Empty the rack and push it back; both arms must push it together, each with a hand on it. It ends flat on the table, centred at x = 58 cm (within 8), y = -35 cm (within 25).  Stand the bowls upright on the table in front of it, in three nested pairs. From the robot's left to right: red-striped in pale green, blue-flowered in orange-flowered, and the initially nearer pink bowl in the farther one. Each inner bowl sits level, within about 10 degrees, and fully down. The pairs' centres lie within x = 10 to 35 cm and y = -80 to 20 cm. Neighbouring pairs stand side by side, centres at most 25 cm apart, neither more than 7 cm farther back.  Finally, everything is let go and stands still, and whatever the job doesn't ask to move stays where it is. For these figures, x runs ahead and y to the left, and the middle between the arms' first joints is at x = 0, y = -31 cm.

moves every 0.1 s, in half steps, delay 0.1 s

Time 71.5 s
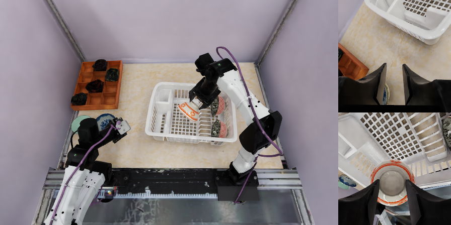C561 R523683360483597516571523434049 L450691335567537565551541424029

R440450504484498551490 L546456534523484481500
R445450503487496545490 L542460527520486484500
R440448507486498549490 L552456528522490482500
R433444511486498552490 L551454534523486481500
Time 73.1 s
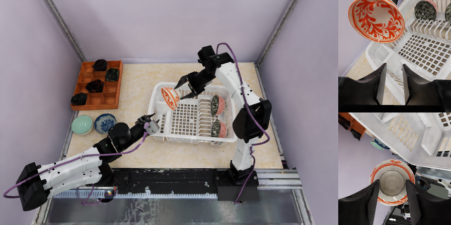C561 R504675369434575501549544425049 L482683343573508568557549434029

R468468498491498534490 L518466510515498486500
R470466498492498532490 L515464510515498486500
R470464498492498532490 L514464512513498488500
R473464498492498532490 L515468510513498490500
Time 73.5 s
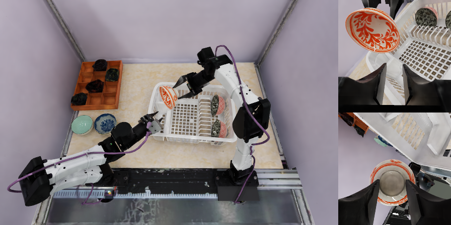C561 R501677370429571500545545423049 L485682344573504568558549435029

R475462496492496529490 L513470507513498490500
R479460495495496527490 L510468505513498490500
R480460494495496524490 L503466503510498490500
R482462492495496521490 L500470503509496492500
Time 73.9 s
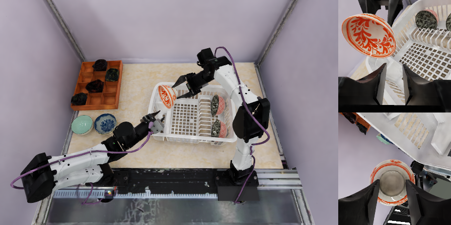C561 R500677371427568500543547423049 L487681344574502568558550436029

R483464491495494521490 L500474503507496493500
R485464490494494520490 L500474503507496493500
R485466490495494518490 L500476503507496493500
R487470493495496515490 L497482503504498496500
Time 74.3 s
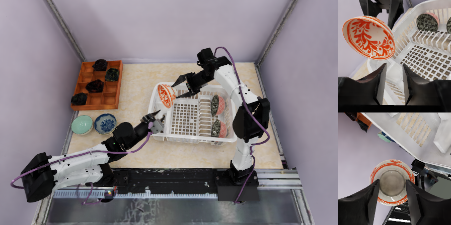C561 R500675370425566499542547422049 L487679344573499568559550437029

R490474495498496513490 L497488503
R493480498498498510490 L499494501
R494484500501498507490 L499494501
R499490501 L499494501
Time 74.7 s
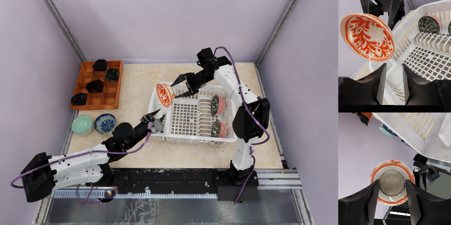C561 R498673369421561497540547422049 L487679345573498568560551438029

R500496503 L499494501
L500496500
hold
hold
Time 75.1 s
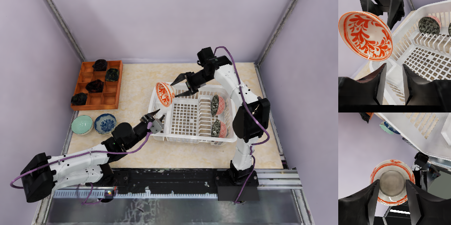C561 R498672370420560497540548422049 L487678345573497568560550438029

hold
L518492519497496503500
L536488535496492507500
L541486544494492508500
L536494541493490510500
L521502525494492508500
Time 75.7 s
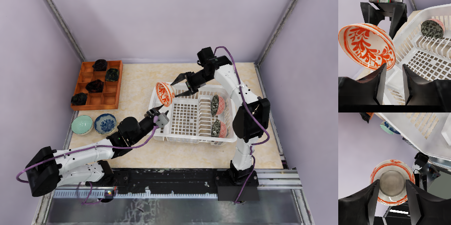C561 R498672370420560497540548422049 L492675350571499570561551439029

L514504520496494507500
L510510513496496507500
L508512509496498507500
L505512506497498506487
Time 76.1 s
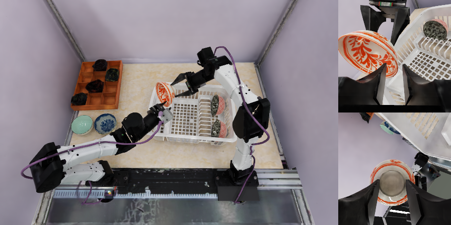C561 R498672370420560497540548422049 L494674352570501572561551440029

L504510504497498506487
L501510504497498503491
L503510503
L503508503
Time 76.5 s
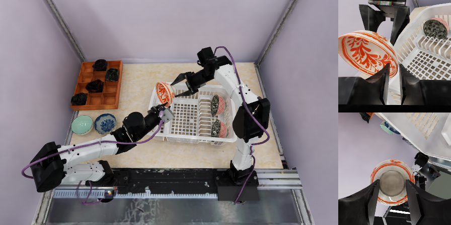C561 R498672370420560497540548422049 L494674352569502572561551440017

L503508503
L501504501499498501483
L500500500500500500483
L501498499500500500491
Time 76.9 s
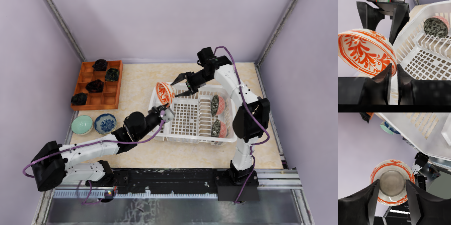C561 R498672370420560497539548422049 L494676353569504572560552440005

hold
hold
hold
R501502499500500497518
R501502499500500497518
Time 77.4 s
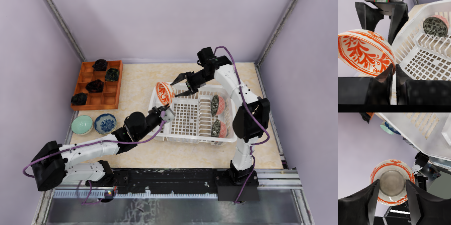C561 R498672370420560497539548422049 L494676353569504572560552440005

R501502499501500499517
L500490500
R501504499 L503484500504502496497
L503484500504502496497
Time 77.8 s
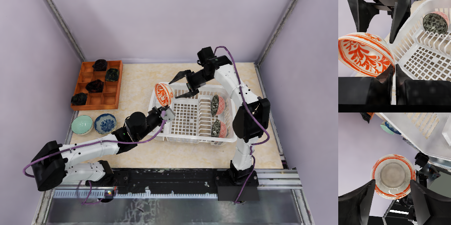C561 R498672370420560497540549422066 L494678353568507573560552439004

R501504499 L503484500504502496497
R520500506 L473488492497498503497
R539496515 L444490487490496510497
R555494520 L421494481483494516497
R562498516504494493500 L407502480478492521497
R561506503509486486500 L404522483472492526497
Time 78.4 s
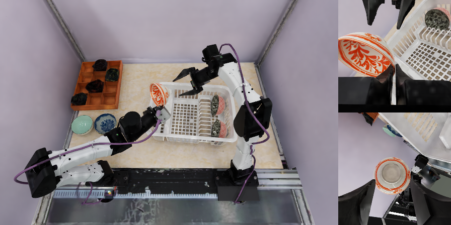C561 R506670374421561502538551423066 L485673351565510575561551440004

R555510492512482481500 L409546482467494532497
R559512480516480476500 L409562479462496536497
R563514473516480474500 L407562475462496536497
R564514472516480474500 L412556474462498533497
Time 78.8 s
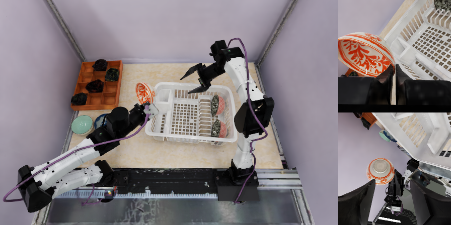C561 R513670374427568502549555432066 L471675351558526577560551438004

R567510472521480472500 L409552473464498532497
R569506471523480472500 L407550472464500532497
R566502468522480474500 L412550471467502532497
R567492464526480475500 L412550468465502530497
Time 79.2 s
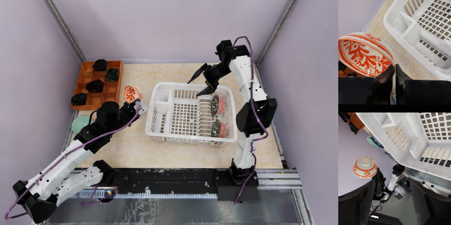C561 R523674373435576503561554442066 L456678350549543576559548435004

R568484461528480474500 L413548466465504530497
R565484461528482474500 L416544467467504529497
R566490459526480472500 L417544468467506529497
R568498458523480472500 L419546467464508529497
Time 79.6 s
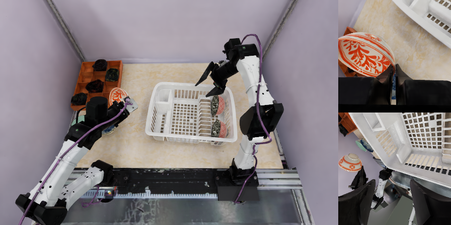C561 R532671370443582511571555456066 L441681349539557572557546433004

R568506461521482472500 L422548467462508527497
R568506461521482472500 L423548465461508526497
R568504461522482474500 L425546464463508524497
R565502464522482474500 L427544464464508523497
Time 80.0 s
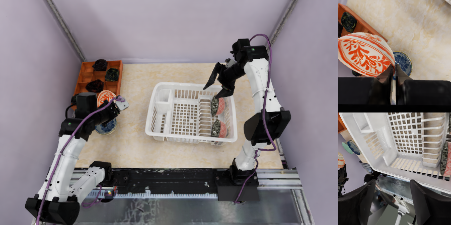C561 R541671365452586517580551468066 L426685348527571565555544429004

R566502465525480474500 L427544464463508522497
R567502469526480472500 L427544464464508520497
R564504472525480474500 L429542466463506519497
R566502476526480472500 L427542464463506519497
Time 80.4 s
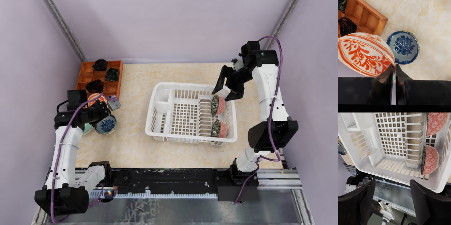C561 R551670361461589524588544480066 L412690346515582555553540425004

R566504479526480472500 L426542465463504519497
R563504479526480472500 L423542465464504520497
R564504481529482473500 L422544464463502522497
R566502482529480473500 L420544462463500522497
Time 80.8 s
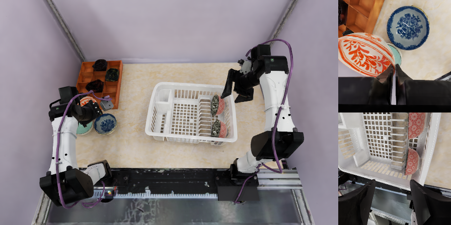C561 R560670357469590532593535493066 L399694345506589545551536422004

R565502485529482473500 L422542464463500522497
R565500488529480473500 L425548464463498522497
R560504490526480475500 L432550466464498520497
R554504493523482478500 L443550469467498517497
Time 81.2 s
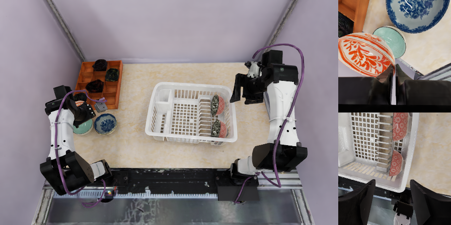C561 R569670353476588542597524504066 L387699344494594532550531419004

R544504497519484479500 L451546472471498516497
R540504498519486482500 L470536471476500509497
R534504501517486484500 L487530469482500504497
R534502501516488485500 L498526466483502500497
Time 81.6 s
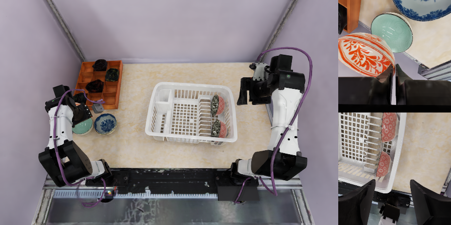C561 R576670352481586548598515511066 L381702345486595527549530418004

R527500502513490488500 L505524465483502497497
R521502505513490490500 L507526463482502495497
R520504503512492492500 L508526462483500494497
R517504503510492493500 L509526463483500494497
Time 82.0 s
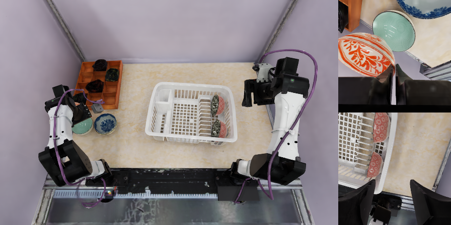C561 R580670351485584552598508516066 L380702344486595527548531418004

R515502505511492495500 L512524466483500494497
R507502504509492497500 L511516476487500495497
R501502504507494499500 L507508487493500496497
R497502506506496500500 L504504496
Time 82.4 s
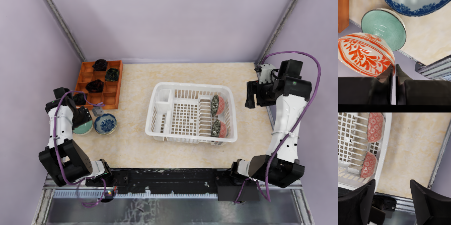C561 R583670351486583554598505518066 L381705340488597521549524416004

R494502505 L501504499
R496504504
R494504503
R496502504
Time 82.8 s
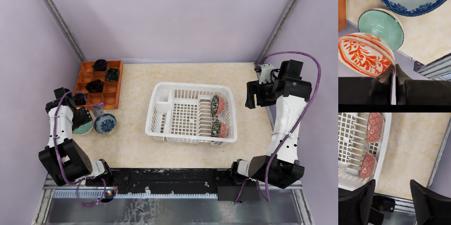C561 R583670351486583555598504519066 L381705340488597520549523416004

R496500504
R497498503
hold
hold
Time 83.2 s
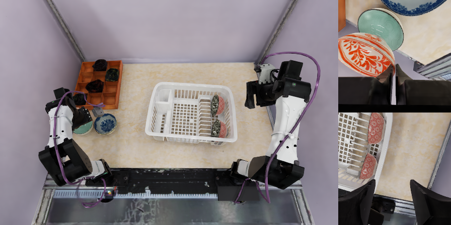C561 R582670352485582556598505519066 L381705340488597520549523416004

hold
L503512503
L503524503
L505552506501500501497
L505570511
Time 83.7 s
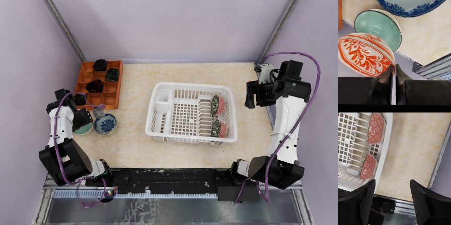C561 R582670352485582556598505519066 L382709339489598518549521416004

L504556516504500504497
L501542521508500506497
L496524528511500509497
L498520524511498506497
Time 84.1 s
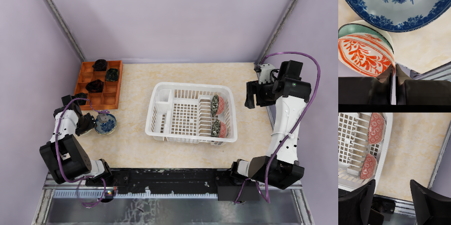C561 R582670352485582556598505519066 L383719338490598518548520415004

L500516517507496504497
L500510514506496503497
L501504513506496503497
L501502510
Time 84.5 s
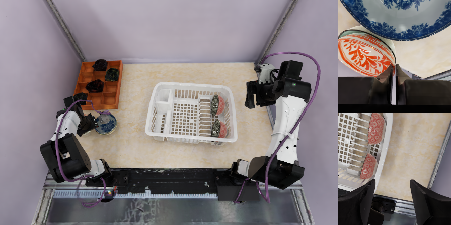C561 R582670352485582556598505519066 L382721339489598519548522415004

L501500510
L501498510
L503498509
L503498509
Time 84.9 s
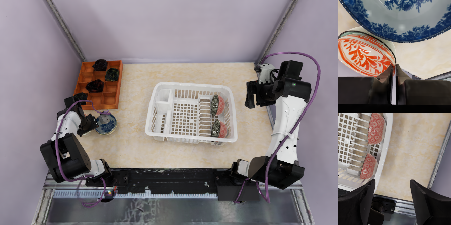C561 R582670352485582556598505519066 L382722340488597520549523416004

L501498507
L498498504
hold
L499500501499500501517
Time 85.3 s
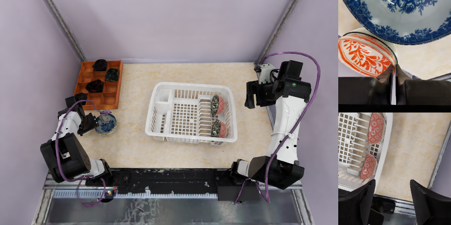C561 R582670352485582556598505519066 L383721341488597521549524416004

L500500500499500501517
L500500500500502500515
hold
L504502496
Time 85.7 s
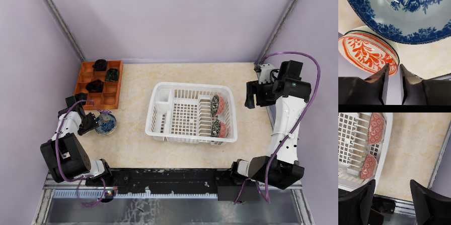C561 R582670352485582556598505519066 L382721341486597521549526417019

L504502496
L504502496
L506490492
L509478489
L512456483
L513434482
L545408493502498487500
